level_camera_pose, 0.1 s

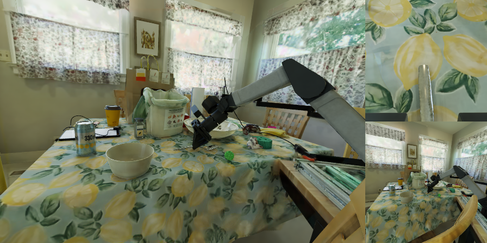R 74 260 653, -71 70 2, -9 -12 99, 9. Camera 276, 1 22 98, 100 -7 0
R519565413429570502491488599009

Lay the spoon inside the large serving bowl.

R519563414429570503492488599000
